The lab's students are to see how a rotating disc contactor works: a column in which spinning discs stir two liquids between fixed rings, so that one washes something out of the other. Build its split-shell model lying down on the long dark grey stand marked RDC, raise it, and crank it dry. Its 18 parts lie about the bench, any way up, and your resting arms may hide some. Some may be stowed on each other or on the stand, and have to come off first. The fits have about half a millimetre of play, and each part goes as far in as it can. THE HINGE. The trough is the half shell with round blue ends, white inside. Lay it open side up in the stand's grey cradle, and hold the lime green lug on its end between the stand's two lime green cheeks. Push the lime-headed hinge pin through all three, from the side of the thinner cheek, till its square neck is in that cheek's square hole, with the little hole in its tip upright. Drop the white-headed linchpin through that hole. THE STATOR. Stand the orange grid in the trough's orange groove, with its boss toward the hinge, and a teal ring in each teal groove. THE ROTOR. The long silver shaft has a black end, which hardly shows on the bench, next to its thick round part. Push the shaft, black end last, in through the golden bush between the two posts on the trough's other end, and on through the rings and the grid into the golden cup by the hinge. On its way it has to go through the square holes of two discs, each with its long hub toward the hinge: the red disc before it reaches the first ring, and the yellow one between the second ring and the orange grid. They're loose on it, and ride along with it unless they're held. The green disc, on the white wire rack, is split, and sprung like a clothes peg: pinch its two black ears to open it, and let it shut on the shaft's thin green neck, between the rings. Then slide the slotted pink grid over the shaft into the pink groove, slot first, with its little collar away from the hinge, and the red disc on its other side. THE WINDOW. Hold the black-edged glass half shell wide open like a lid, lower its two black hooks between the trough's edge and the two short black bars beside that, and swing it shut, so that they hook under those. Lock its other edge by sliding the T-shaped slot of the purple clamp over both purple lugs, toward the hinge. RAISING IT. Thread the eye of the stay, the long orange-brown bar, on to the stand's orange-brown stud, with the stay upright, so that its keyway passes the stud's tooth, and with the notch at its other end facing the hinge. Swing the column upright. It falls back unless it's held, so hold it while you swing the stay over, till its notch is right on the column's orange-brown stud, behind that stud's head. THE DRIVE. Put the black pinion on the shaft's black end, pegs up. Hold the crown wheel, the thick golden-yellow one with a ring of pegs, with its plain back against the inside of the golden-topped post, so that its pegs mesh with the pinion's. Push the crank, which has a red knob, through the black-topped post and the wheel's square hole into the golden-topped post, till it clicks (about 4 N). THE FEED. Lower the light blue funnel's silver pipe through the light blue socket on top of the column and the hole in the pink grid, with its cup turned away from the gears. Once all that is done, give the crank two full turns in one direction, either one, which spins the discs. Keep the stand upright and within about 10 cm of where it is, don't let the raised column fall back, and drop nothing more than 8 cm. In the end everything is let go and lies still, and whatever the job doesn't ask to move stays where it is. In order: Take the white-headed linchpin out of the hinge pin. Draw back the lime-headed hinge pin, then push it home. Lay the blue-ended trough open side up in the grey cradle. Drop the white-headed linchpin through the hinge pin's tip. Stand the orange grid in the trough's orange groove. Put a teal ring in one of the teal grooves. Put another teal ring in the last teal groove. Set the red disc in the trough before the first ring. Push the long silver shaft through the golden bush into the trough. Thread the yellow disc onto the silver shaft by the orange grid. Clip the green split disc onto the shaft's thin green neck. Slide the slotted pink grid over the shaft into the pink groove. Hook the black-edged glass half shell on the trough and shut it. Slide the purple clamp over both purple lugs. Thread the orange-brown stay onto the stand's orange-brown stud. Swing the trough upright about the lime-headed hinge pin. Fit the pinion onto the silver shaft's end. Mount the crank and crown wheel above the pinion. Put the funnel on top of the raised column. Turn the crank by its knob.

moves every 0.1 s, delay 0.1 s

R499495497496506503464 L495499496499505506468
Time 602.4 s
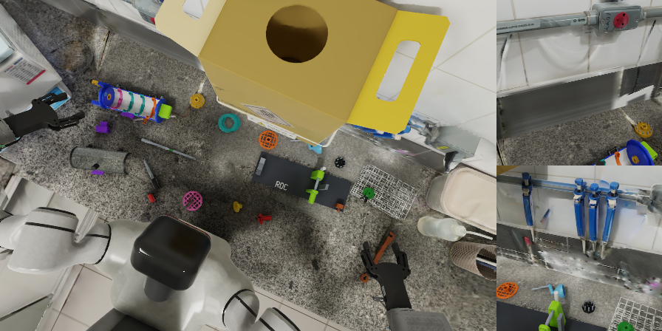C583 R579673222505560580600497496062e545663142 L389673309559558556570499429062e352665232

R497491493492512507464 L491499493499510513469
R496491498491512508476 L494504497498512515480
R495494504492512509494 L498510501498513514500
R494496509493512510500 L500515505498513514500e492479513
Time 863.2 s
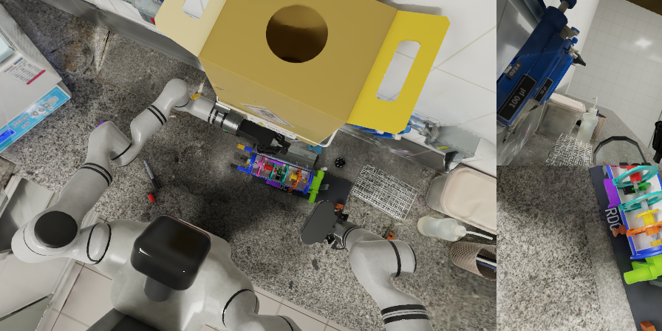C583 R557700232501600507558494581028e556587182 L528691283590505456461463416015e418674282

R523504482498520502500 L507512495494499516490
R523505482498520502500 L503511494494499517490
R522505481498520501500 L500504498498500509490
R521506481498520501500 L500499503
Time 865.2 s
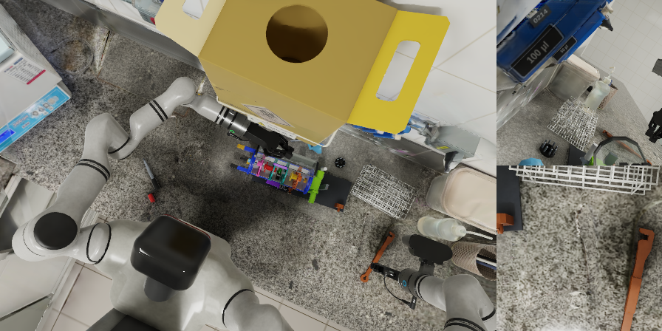C583 R596715198496600495593502463028e563596185 L531696280586522455472447420015e418669285

R503507493499507500500
R501507497499505500500
R502508497499506500500
R502508497499506500500
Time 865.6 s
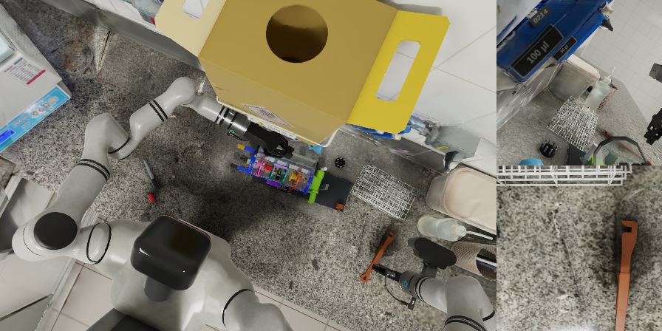C583 R597718196495600494588501453028e565599186 L531696280586522455472447420015e418669285

R501506496499505500500
R501506497499504500500
R502506498499504500500
R502506498499504500500
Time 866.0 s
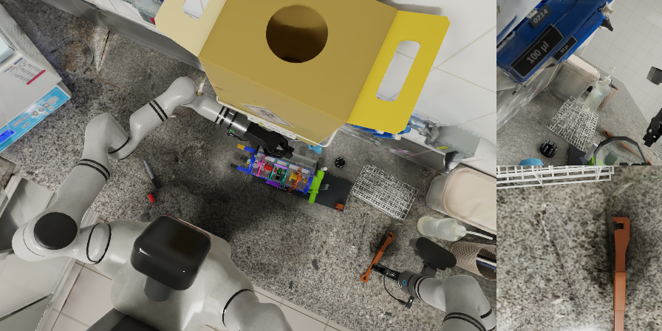C583 R598720195495600493585501447028e566600187 L531696280586522455472447420015e418669285

R501505497499504500500e503505497
R501504498e502503496
R501501497
hold
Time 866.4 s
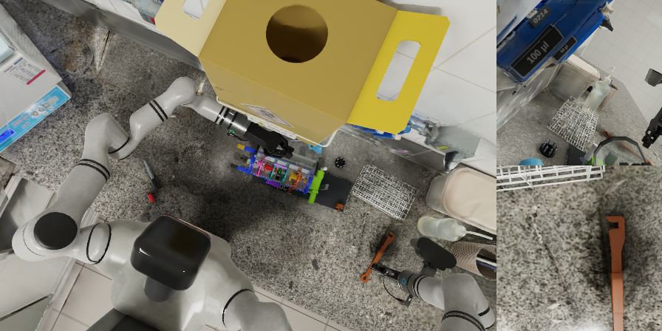C583 R598722194495600493582500443028e567602187 L531696280586522455472447420015e418669285

hold
hold
L500503499
L500506498
L500507498
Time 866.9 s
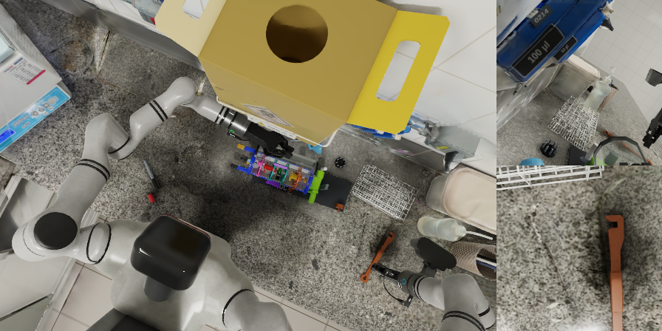C583 R598722194495600493582500443028e567602187 L531696281586522455472448420015e418670285

L500507499
L500506499
L501504499
L501504500
